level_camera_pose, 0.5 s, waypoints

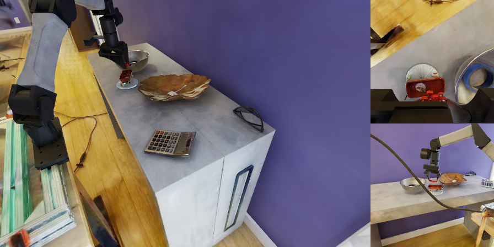R -291 338 862, -8 99 9, 0 -9 100, 55. Camera 433, -2 64 77, 100 4 0
R427585465492599509500491600055

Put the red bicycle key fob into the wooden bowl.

R427580466492599512500488599051
